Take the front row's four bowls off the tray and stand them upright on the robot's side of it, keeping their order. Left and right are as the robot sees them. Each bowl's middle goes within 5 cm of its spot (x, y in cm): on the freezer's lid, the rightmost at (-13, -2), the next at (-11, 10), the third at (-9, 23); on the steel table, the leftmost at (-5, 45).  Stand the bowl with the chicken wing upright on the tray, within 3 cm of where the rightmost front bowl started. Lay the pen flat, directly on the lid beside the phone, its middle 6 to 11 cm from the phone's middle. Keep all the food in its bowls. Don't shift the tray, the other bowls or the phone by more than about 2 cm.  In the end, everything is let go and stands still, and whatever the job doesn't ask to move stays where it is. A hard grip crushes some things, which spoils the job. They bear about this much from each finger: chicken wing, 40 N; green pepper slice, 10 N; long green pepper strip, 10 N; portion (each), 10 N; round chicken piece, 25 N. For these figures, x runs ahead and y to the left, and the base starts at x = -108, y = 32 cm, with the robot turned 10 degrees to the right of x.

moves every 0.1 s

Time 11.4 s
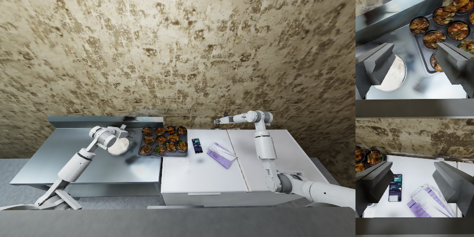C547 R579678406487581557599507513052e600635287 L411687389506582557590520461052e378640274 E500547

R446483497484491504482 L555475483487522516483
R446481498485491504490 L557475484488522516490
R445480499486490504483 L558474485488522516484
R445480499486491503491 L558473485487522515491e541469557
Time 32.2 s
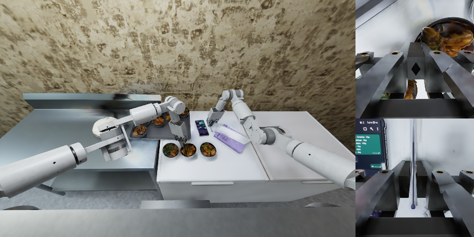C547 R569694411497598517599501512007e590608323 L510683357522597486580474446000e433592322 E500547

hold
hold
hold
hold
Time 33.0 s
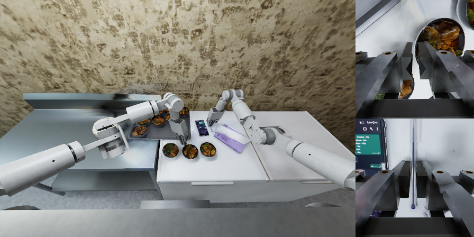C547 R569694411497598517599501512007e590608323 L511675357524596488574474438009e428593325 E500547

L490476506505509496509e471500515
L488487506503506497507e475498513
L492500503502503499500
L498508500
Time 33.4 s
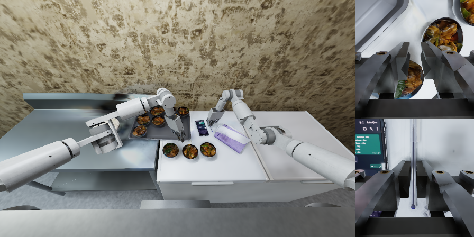C547 R569694411497598517599501512007e590608323 L506671360527596491569474432015e419594329 E500547

L500507499
L500503499
hold
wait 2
L503505496500499500500
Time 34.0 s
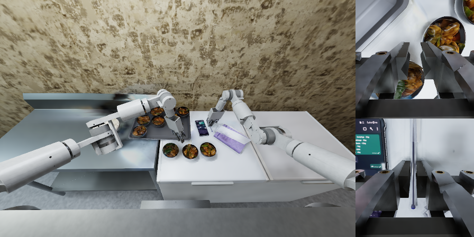C547 R569694411497598517599501512007e590608323 L506672360527596491569474433015e420594328 E500547

L506509493500497500500
L509515490500495500500
L510520489500495500500
L507519492e501504497
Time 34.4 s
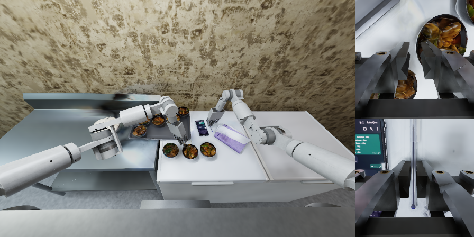C547 R569694411497598517599501512007e590608323 L511678355527596492573474437015e421598325 E500547

L504516496e500500500
L502512498
L502510498
L500505499500500500485
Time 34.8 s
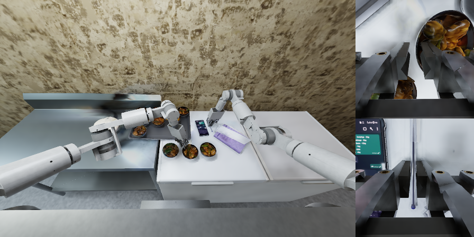C547 R569694411497598517599501512007e590608323 L511683355527596492573474437015e422598325 E500547

L500501500500500500485
L500500500500500500492
Le496493506
L500496499e495491508
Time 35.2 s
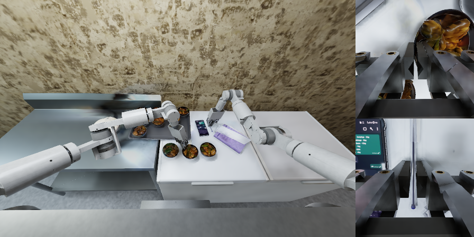C547 R569694411497598517599501512007e590608323 L512683354527596492573474436003e421597326 E500547

L499491501
L500487500
L500482500
L500486500
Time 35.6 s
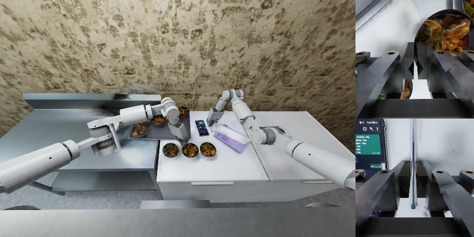C547 R569694411497598517599501512007e590608323 L512677354527596493573475436003e420595327 E500547

L500492500
L500497499
Le498494505
Le498494504
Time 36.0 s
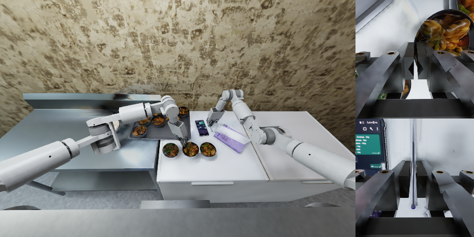C547 R569694411497598517599501512007e590608323 L512676354527596492573474436003e420593329 E500547

hold
hold
hold
hold
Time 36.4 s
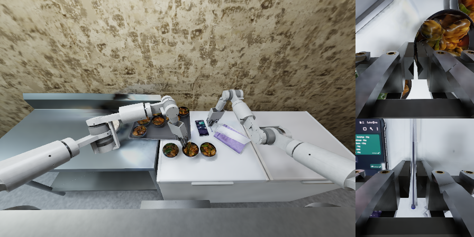C547 R569694411497598517599501512007e590608323 L512676354527596492573474436003e420593329 E500547

hold
hold
L500501505
L500501510
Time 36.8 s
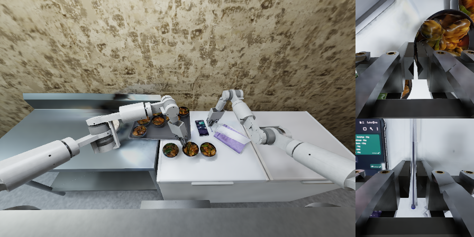C547 R569694411497598517599501512007e590608323 L511676355527596492573474437003e420592329 E500547

L500504509
L500508506
L500515502
L500520500
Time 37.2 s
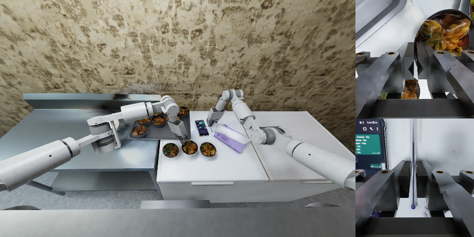C547 R569694411497598517599501512007e590608323 L511680359527596493573474437003e421592329 E500547

L500517499e502501498
L500512500e501498501
L500505501
hold
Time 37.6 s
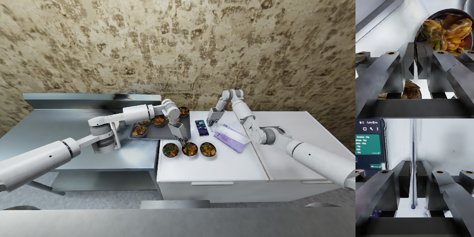C547 R569694411497598517599501512007e590608323 L512684358527596493573474437003e422592328 E500547

hold
hold
R500500500500500500514 L500500500500500500514
R500500500500500500509 L500500500500500500510
R500499500500500500508 L499499501500500500508
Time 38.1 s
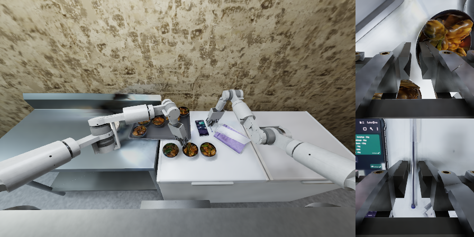C547 R569694411497598517599501512015e590608323 L512684358528596493573474437011e422592328 E500547

R500498500
R500492500 L498491502
R500487499 L496483503
R500477500501497500500 L492473506499499500500
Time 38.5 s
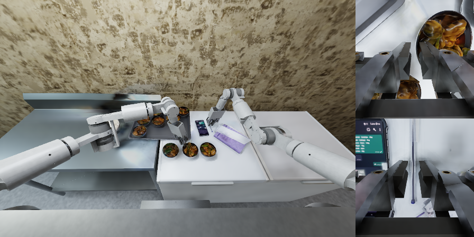C547 R569691410497599517599501512015e590608322 L511681358527596492573474436012e421591329 E500547

R500468500502493500500 L489464508499498500500e485480516
R490471499503489499500 L472473514499497501500e471487517
R481476498505485499500 L455484519499496501500
R464483497506480500500 L444492522499495501500
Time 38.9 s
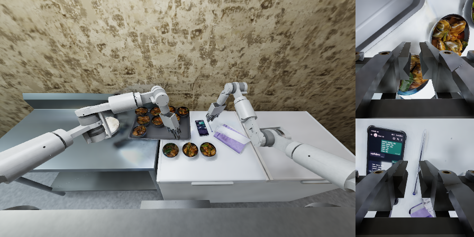C547 R563678411494597523595498531015e589610321 L497669365527596492576474441012e407586336 E500547

R450488495507476499500 L436495524499494501500
R442489495508471499500 L433497524498493501500
R442490495509469499500 L435498523498493501500
R444490495510469499500 L436498523498493502500e459505498
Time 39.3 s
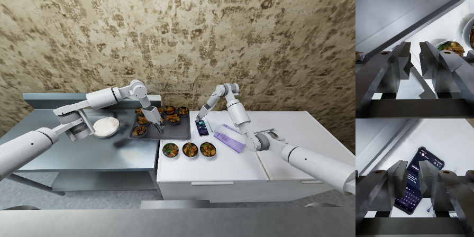C547 R540673409485594530572490568015e583612317 L469667375526596492582474449012e386586339 E500547

R442490494510467500500 L434497523497493502500e462504496
R442490495509468500500 L435497523497493501500
R442489495509469499500 L434497524498493501500
R443488495508473499500 L434497523498493501500
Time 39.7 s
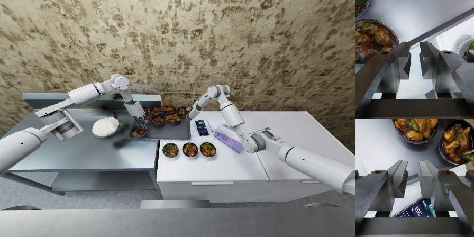C547 R516669407471590533533477592015e578612316 L442665385525596491587474458012e371586337 E500547

R445489495507476500500 L435496523498493501500
R452492497506481500500 L441497521499495501505
R460495498504486500500 L448498519499496501505
R473506500502491500500 L464508512499497501500e494503497
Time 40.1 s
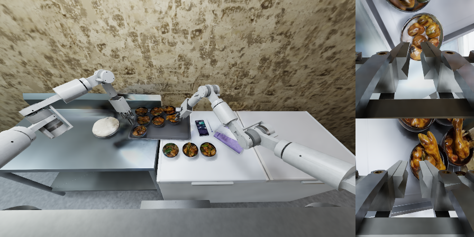C547 R497666406463587531508470595015e572607318 L419665394524597491590474465015e362583336 E500547

R483516504501496500500 L479517507e501510497
R492516504 L492519502
R497510502 L500516500
R499504501 L501509500
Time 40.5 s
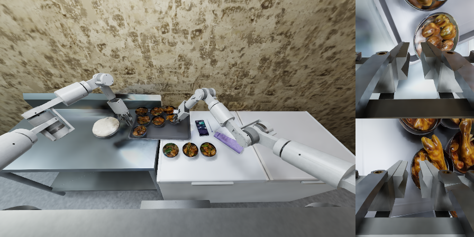C547 R494672407462588530506470595015e570605319 L415671395524597491590474466015e362586335 E500547

L501502499
L500500500
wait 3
R500506501 L501505500
R499510501 L502510500
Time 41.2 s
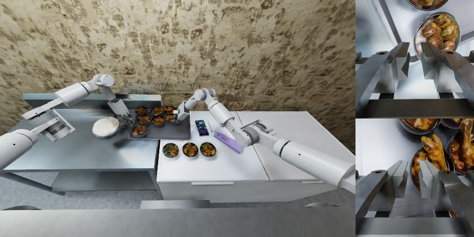C547 R494673407462587531506469595015e570605319 L415672395524597491590474466015e363586335 E500547

R499516502 L503517500
R499520503 L503522500
R500516503 L504517499
R500512503 L504513499
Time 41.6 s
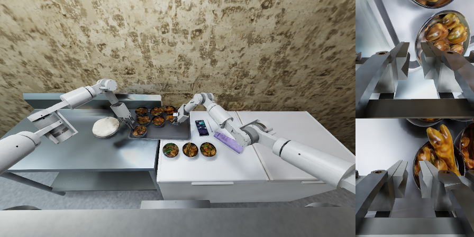C547 R494681408463588530505469595015e569604319 L417680395525597491590474466015e365589335 E500547

R500508503 L502509500
R500506502 L502508499
R500503501500500500484 L501504500500499500485
R500500501500500500484 L500501500500499500485
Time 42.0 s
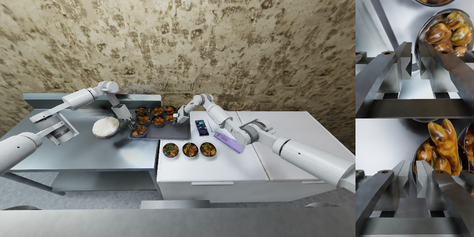C547 R494683409463588530505469595005e569603320 L417682395525597491590474466005e366590334 E500547

R500499501500500500492 L500500500500500500492
hold
R500497500 L500495500
R500495500 L500491500
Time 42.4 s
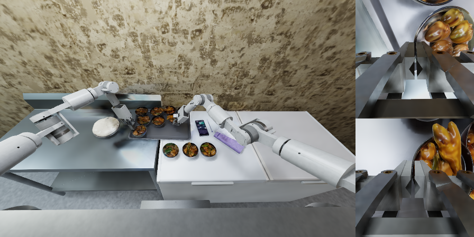C547 R494683409463588530505470595003e569603320 L418682394524597491590474465002e366590334 E500547

R500492500 L500486500
R500489500 L500482501
R500492500 L501486501
R500495500 L501491500
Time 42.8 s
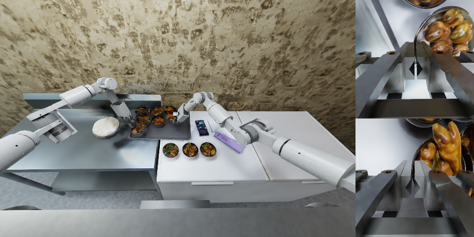C547 R494679408463588530505470595003e569603320 L418676394524597491590474465002e365588335 E500547

R500497501 L500496500
R500499500
hold
hold
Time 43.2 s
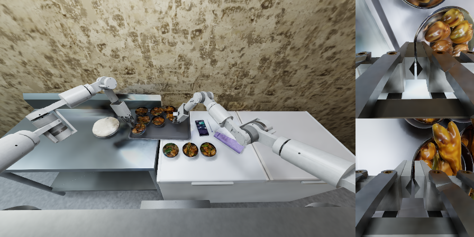C547 R494679408463588530505470595003e569603319 L418675394524597491590474465002e364588335 E500547

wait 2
R505500497500499500497 L501501494
R508500493500497500497 L502501487
R518501485500491500497 L502501471
R526501478500486500497 L502501458
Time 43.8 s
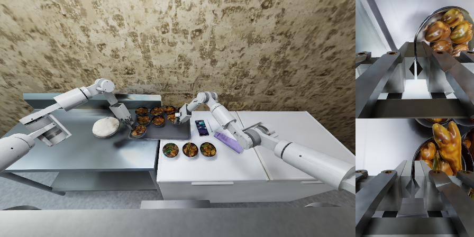C547 R498678404460588526495469595003e574608317 L419674386524597491590474466002e357591331 E500547

R532502473500483500497 L501502449
R534502471499481500497 L502502446
R534502472499482500497 L502502448
R532501474500483501497 L502502452e481518476
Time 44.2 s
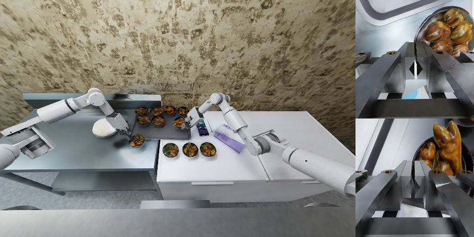C547 R510678393455588515471470591003e585616315 L421674367524597491590474466002e346596323 E500547

R525502480500486501497 L501507464e489517480
R519503485499489500497 L501513474
R510508492499494500497 L500518488
R504512497 L500521497
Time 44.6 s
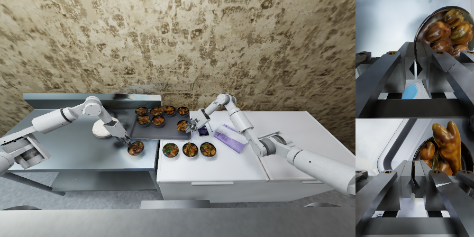C547 R518680386453588507457470585003e592618314 L420679355524597490590474466002e342601316 E500547

R502511499 L500516500
R500509500 L501511499
R500505500 L501506499
L500502500
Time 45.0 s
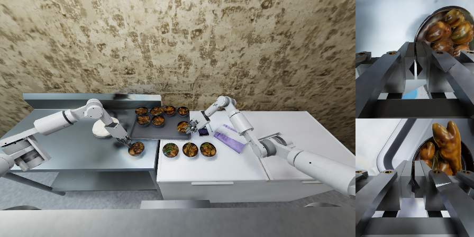C547 R519683386452588507457470585003e592619313 L420683356524597491591474466002e342603315 E500547

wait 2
R500500499500500500514 L500501500500500500514
R500500499500500500509 L499500500500500500511
R500499499500500500508 L499499500500500500509
R501498499 L499499500
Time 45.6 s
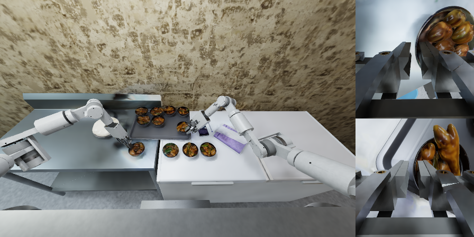C547 R519683386452587507457469585012e592619313 L420683356524597491591474466011e342602315 E500547

R502490497 L498496500
R502483496 L498493501
R506472493500500500507 L496485502
R509464491500500500507 L494478503
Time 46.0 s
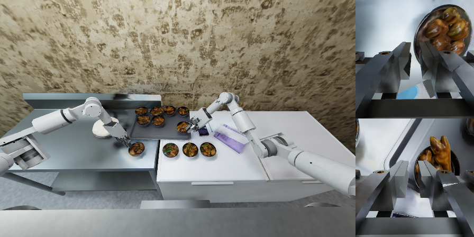C547 R520674383452588507457470585015e595619313 L419679356524597491590474465011e341601315 E500547

R529471494501500500518 L492474502500500500519
R547481496501500500515 L492473501500500500519
R562488497500501499528 L487474494500500500535
R568490498499501499520 L482476486500500500524
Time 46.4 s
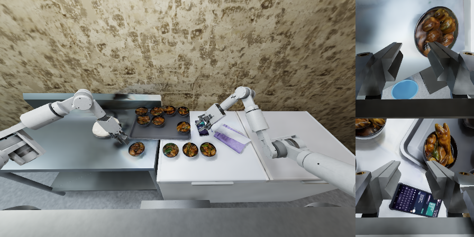C547 R541665382452588508457469585041e607620312 L415668354524597491590474465042e337596316 E500547

R569491499500500500529 L480482483500500500530
R569491499500500500518 L480486482500500500518
R558492498500501500519 L484489485500500500518
R548493499500501500510 L487492488500500500510e489500489
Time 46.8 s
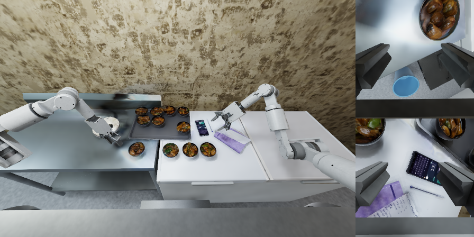C547 R567661381452587508457469585067e623619311 L408662348524597491590474465068e329593311 E500547

R532496498499500500508 L492495492500500500508e494503492
R520498499 L495497494
R508499500 L497499497
R502500500
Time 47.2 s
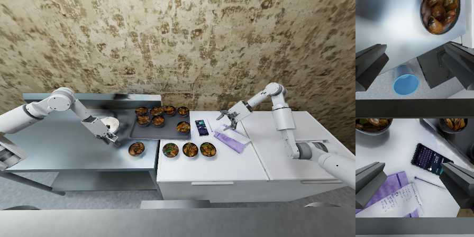C547 R573660381452587508457469585071e628618310 L406661346524597490590474465072e327594309 E500547

hold
hold
hold
hold
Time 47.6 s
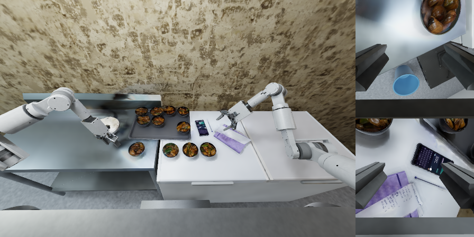C547 R573660381452587508457469585071e628618310 L406661346524597491590474465072e327594309 E500547

hold
hold
hold
hold
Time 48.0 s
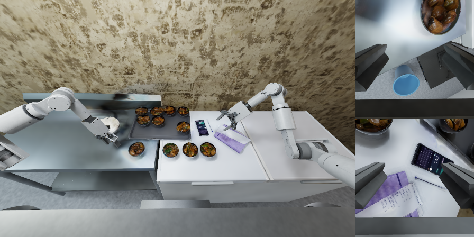C547 R573660381452587508457469585071e628618310 L406661346524597491590474465072e327594309 E500547

hold
hold
hold
hold
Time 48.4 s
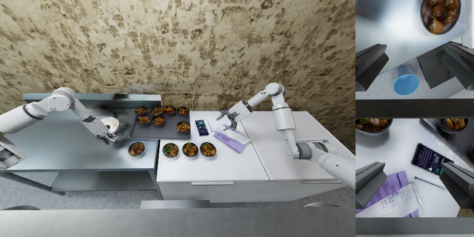C547 R573660381452587508457469585071e628618310 L406661346524597491590474465072e327594309 E500547

done
